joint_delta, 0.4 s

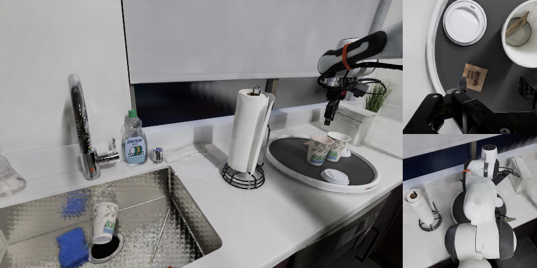R joints -10 42 -19 -70 7 113 -53, 691 -313 168, 1 -11 -99, -44 89 -10, 64. Camera 125 554 450, 85 -35 -40, -37 -93 5

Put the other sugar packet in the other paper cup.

R440520545482631598532501
